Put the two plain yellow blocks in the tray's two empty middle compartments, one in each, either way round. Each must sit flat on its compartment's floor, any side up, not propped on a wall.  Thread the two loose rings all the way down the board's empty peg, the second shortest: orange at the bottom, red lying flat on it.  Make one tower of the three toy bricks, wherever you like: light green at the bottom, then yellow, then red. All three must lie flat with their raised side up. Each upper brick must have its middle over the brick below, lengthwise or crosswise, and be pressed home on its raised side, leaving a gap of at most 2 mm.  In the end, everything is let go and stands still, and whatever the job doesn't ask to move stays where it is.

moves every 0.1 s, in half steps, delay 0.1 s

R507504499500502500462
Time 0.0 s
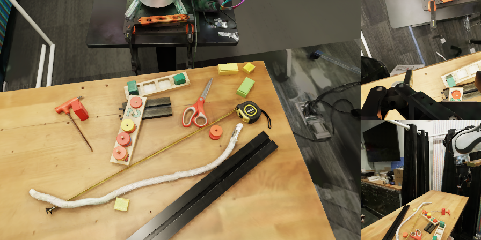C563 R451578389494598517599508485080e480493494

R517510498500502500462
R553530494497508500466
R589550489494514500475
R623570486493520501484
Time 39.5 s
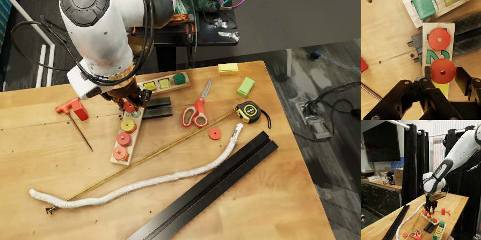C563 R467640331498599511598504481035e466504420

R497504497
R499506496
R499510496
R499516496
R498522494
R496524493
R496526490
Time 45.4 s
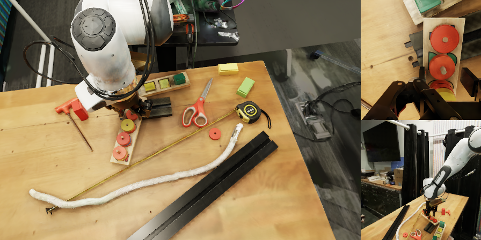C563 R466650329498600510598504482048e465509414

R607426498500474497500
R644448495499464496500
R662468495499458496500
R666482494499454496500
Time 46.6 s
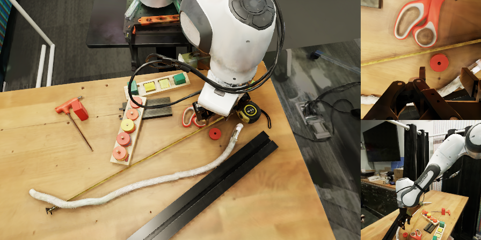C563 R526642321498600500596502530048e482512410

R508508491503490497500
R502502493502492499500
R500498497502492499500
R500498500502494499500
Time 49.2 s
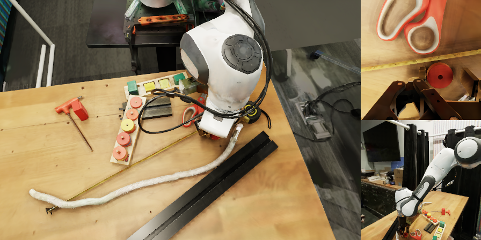C563 R528659320501600504594498534048e481523400

R498502489493500504500
R498502491493500504500
R499502493494500502500
hold
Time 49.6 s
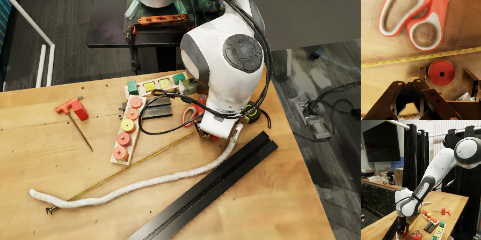C563 R528659319500600502594499535048e482523400

hold
hold
R497500503
R498500504
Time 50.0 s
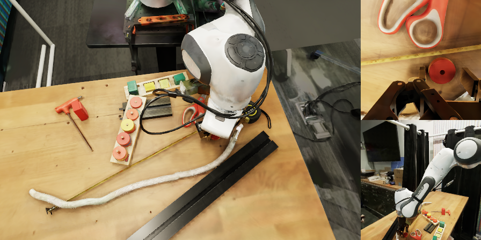C563 R528659318500600501594500535048e483523400

R498500504
R498500504
R498500504
R498500504
R498498504500500500460
R498498504500500500460
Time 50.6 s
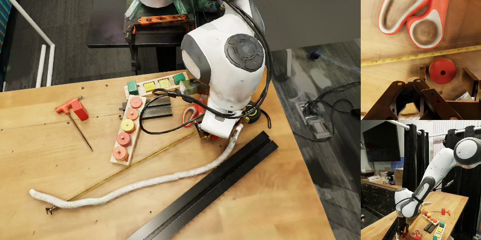C563 R528659318499600501594500535046e483523400

R500498503500500500460
R498498501500500500464
R498498501500500500464
R498498501500500500464
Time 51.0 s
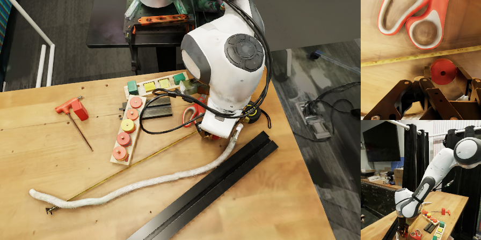C563 R528659318500600501594500535036e483523400

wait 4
R498486501
R498476501
R491440502500502500490
R485408505
R448394516504514502490
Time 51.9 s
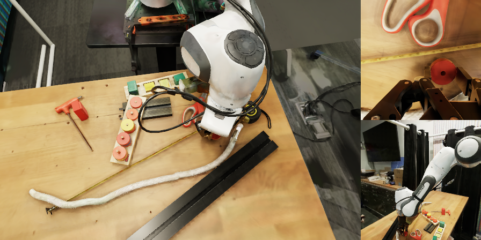C563 R527656318499600499594501534036e482521402

R413394528508522501490
R374424540511530501490
R351452547513536502490
R342478552514538501490
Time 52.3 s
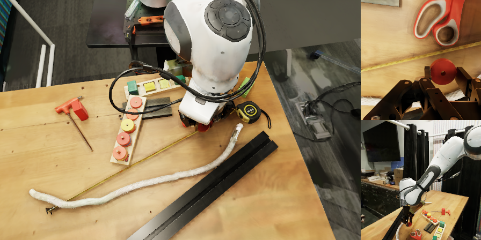C563 R514643318498600500597502523036e477512409

R340490551513540500490
R345494547513542500490
R348492544511542498490
R365496537510538499490
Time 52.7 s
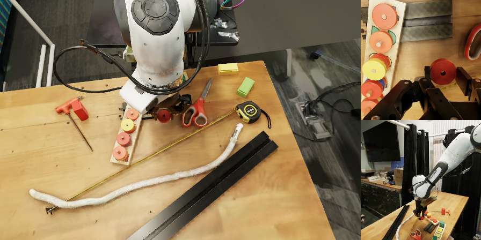C563 R487642325497600506600503503036e470507415

R381500534510534499490
R422504526509524498490
R455508518507518496490
R487504509505510496490
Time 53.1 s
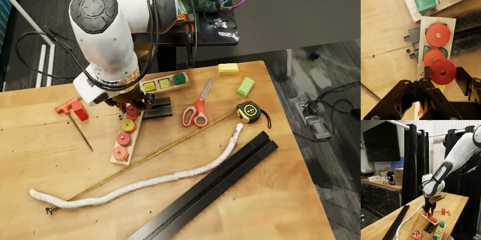C563 R467643329497600509599504487036e465506418

R505502503505506496490
R513498500503504497490
R513498497
R513496497
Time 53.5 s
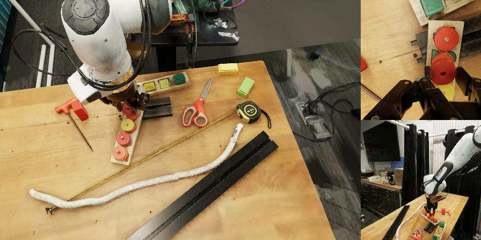C563 R465644330497599510599505484036e465506418

R513496497
R512496495
R509496495
R505496496
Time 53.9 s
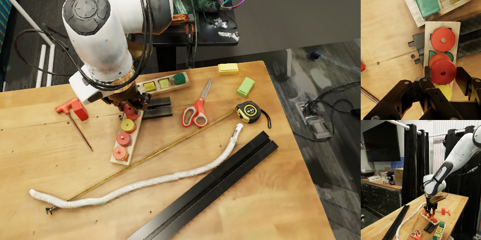C563 R466644331498599510598504483036e465506418

R500496494
R498498494
R496500495
R497502497
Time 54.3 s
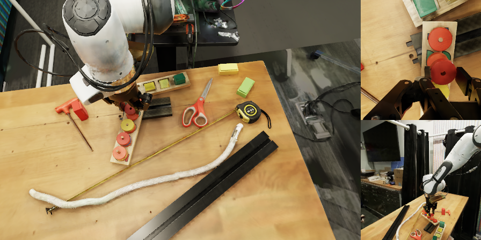C563 R467643330498599511598504483036e465506418

R499504498
R497504500
R500504500
R500504500
R500504500
R500504500
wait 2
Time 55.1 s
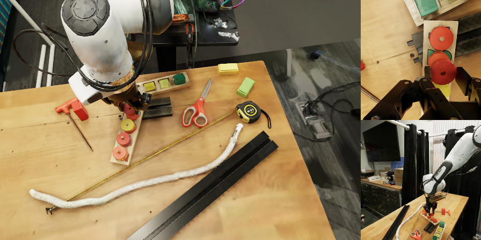C563 R466643330498599511598504483036e465506417

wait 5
R500502497
R500504497
R502508499
R500512500
R500514500
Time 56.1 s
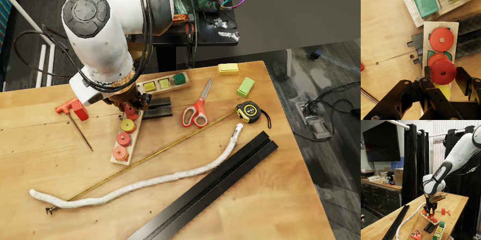C563 R466644331498599512599504483036e465506417

R499516498
R500514497
R499512496
R499510496
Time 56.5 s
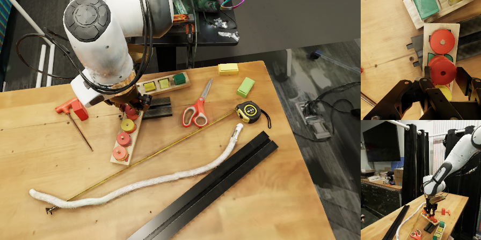C563 R466646331499599512599503483036e465507416

R499506496
R499504496
R499502496
R499502496
R499502496
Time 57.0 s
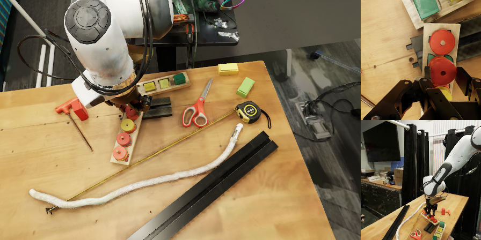C563 R466647331499599512599503483036e465508416

R497508497
R497512500
R498512501
R498508501
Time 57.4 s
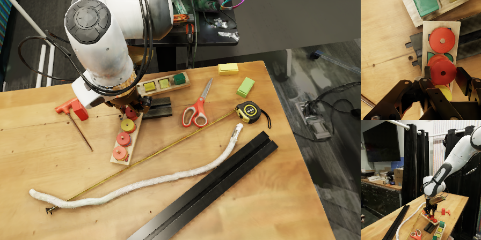C563 R466647330499599511598503483036e465508415

R498504504
R497502503
hold
hold
hold
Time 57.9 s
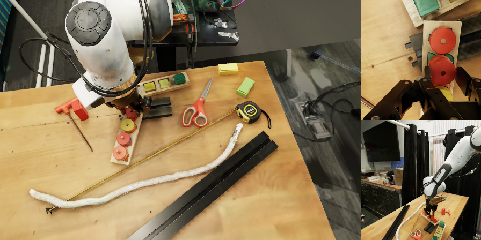C563 R466648330499599511599503483036e464508415

hold
hold
hold
hold
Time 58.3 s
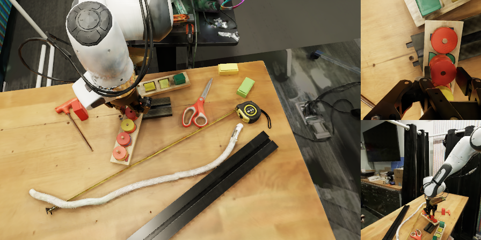C563 R466648330498599511599503484036e464508415

R501502502
R501504502
R501508502
R501510502
R501508502
R501506502
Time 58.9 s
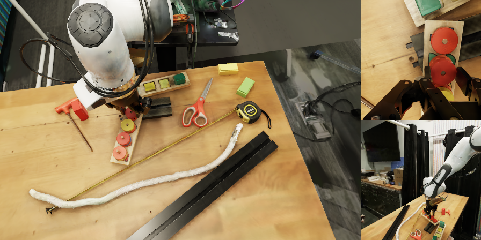C563 R466649330498599511599504483036e464509415

hold
hold
R501500502500500500514
R501498502500500500512
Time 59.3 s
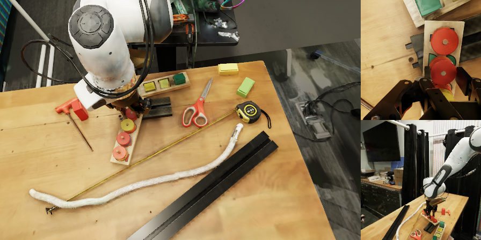C563 R466650331498599511599504483036e464509414

R501498502500500500512
R501498502500500500507
hold
hold
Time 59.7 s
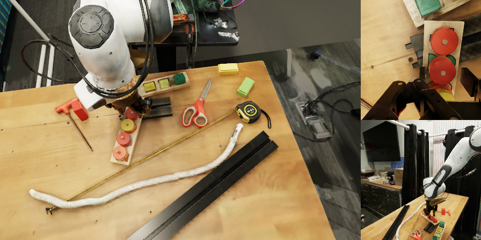C563 R466650331498599511599504483048e464509415

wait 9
R498488501
R498478501
R511458509500506500500
R524440519500512500500
R563444546500530500500
R601454571500546500500
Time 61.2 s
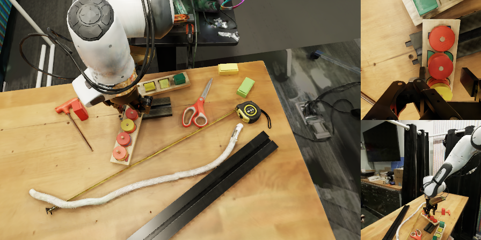C563 R467646330498600509598504480048e466507417

R631470593500560500500
R646480604497568500500
R648486607496572501500
R644488608496574501500
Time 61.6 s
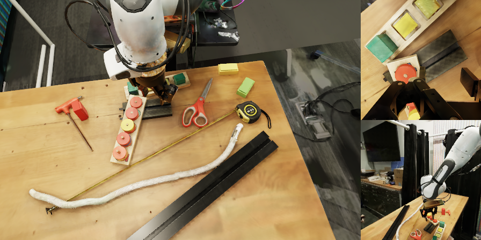C563 R486642341500600509588504452048e473501424

R641488605494574502500
R639488602494576502500
R639488599494576502500
R638488598496576501500
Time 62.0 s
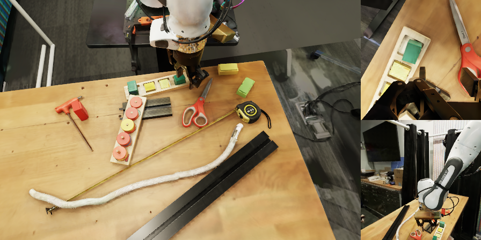C563 R509642356501600506564504423048e482496432

R636490596496576501500
R636490594496574501500
R623496584496568501500
R610500572496560501500
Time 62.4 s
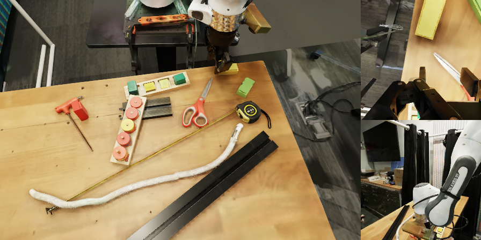C563 R531642371501600503531503405048e488494438

R576502548496544501500
R548506528497530503500
R522504510498516501500
R508504501500508500500
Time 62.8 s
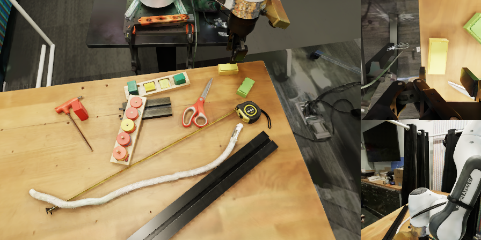C563 R543642379501600501509501400048e492494441

R505502496
R503502495
R503502495
R503502495
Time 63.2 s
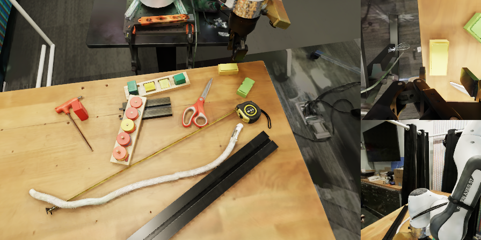C563 R543642379501600501506501400048e492494441

R503502495
R503502495
R505502496
R505502496
R506502498
R506502498
R505502496
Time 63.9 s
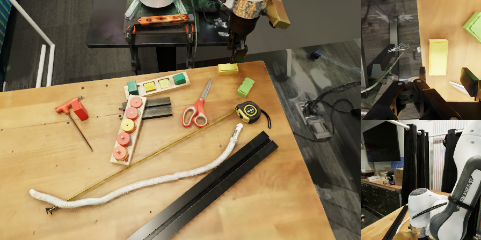C563 R543642379501600501506501400048e492494440

R503502497
hold
hold
hold
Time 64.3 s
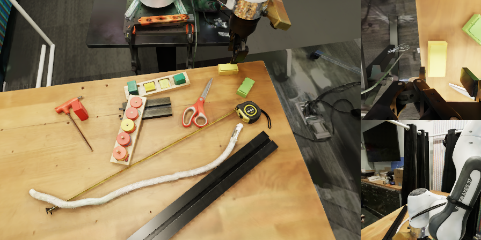C563 R544643379501600501506501400048e492494440

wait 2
R497508500
R497516500500496500500
R496542501
R496566498500496500500
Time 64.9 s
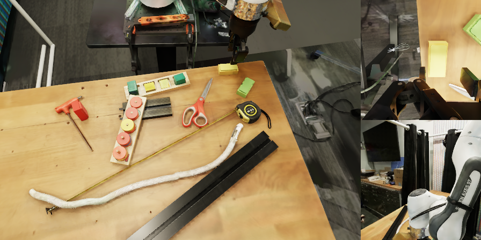C563 R543644379501600501508501400048e492495438

R496578498
R497582500
R503566500
R507546499
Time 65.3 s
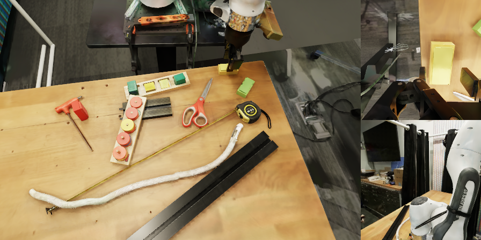C563 R542653379501600501509501400048e493498431

R509524498
R507510496
R505502496
hold
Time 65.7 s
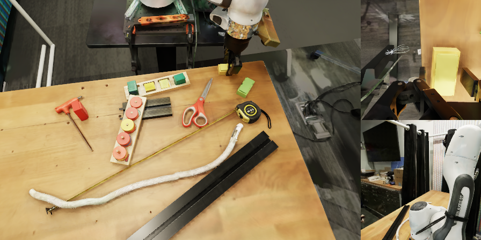C563 R543658379501600502509502400048e495501426

hold
hold
hold
hold
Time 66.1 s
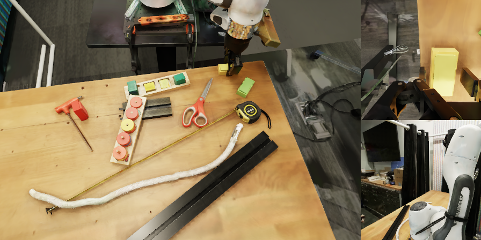C563 R543658379501600501509501400048e496501426

hold
hold
hold
hold
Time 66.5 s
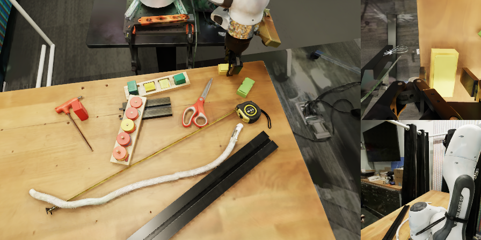C563 R543658379501600501509501400048e496501426

R498498501500500500460
R498498501500498500460
R498498501500498500460
R498498501500500500464
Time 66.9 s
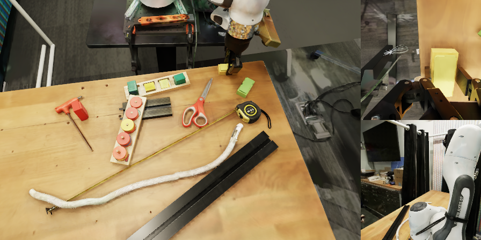C563 R543658379501600501509501400034e496501426

R498498501500500500468
R498498501500500500468
R498498501500500500468
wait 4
R498488501
R498478501
R503452495500492500490
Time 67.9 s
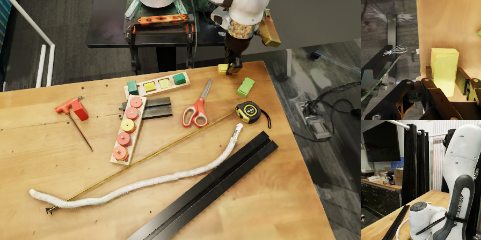C563 R543658379501600501509501400032e496501427

R506428492500482500490
R516430473501452502490
R527438455500426503490
R540462436503404503490
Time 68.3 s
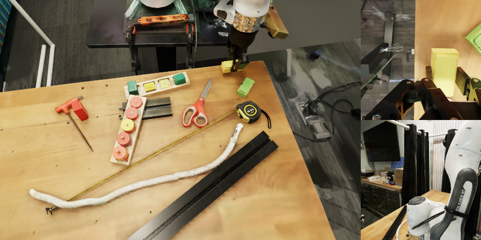C563 R545650376501600499522499403032e494499430

R551484424504392505490
R554500424505396503490
R552512429505406503490
R542520445507430502490
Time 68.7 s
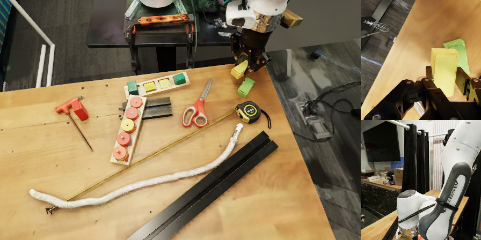C563 R551644367500600497567498425032e493499429

R533520461507452502490
R522518476508470501490
R515514487507482502490
R509510492506490500490
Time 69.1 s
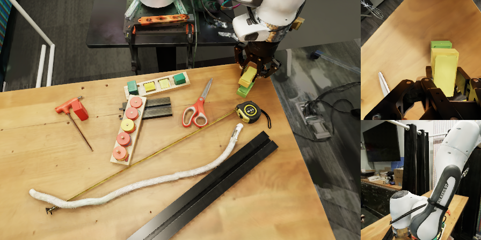C563 R555645361500600498582499443032e493502424

R506508495506494500490
R505508496506494500490
R505508496506496500490
R505508496
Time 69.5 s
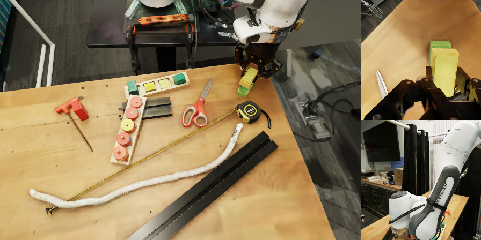C563 R555646361500600499583500445032e493503423

R505506496
R504504499
hold
hold
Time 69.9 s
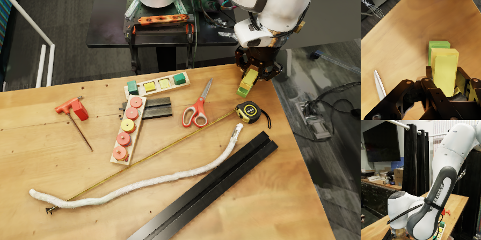C563 R556647360500600501584501446032e493504421

hold
hold
hold
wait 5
R498502501
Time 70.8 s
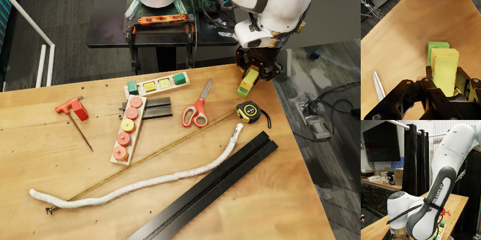C563 R556647360500600501584501446032e493504420

R497506500
R497516500
R497524500
R497528500
R497530500497498500490
R500524497
R502520496
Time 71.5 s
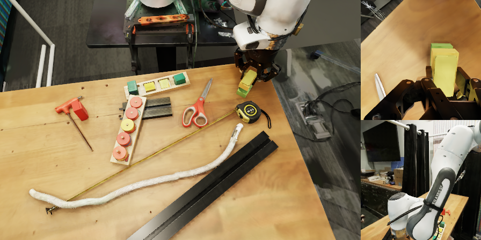C563 R555649361500600502584502445032e493505420

R503516495
R503516495
R505516493
R505518493
R505518493
R505518493
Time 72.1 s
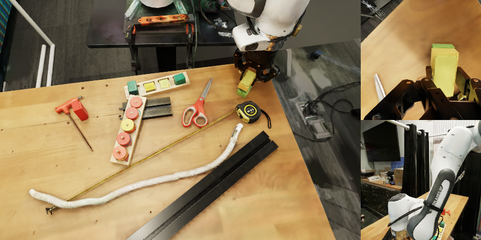C563 R555650361499600502584502446032e493505419

R505518493
R505518493
R505518493
R505518493
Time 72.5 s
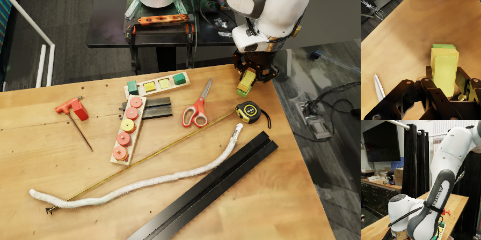C563 R555650361499600502584502446032e494506419

R506518495
R506518495
R506520495
R505520493
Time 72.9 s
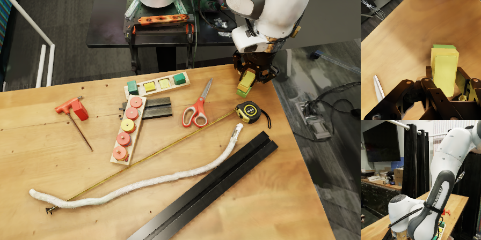C563 R555651361499600502584502446032e494506418

R505522493
R506524492
R506520492
R508520493
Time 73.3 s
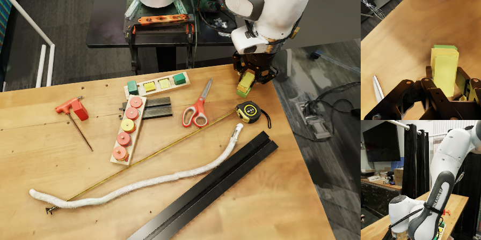C563 R555652361499600502585502447032e494506418

R506516495
R506514495
R506514495
R506514495
R506514495
R506514495
R505514496
R504514499
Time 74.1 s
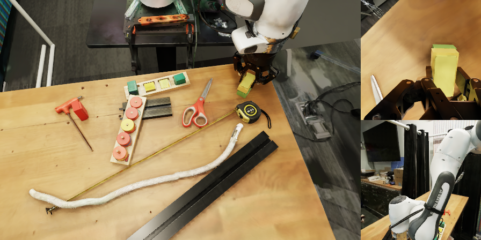C563 R555652360500600500585500447032e494507418

R501514502
R500514503
R500510503
R500508503
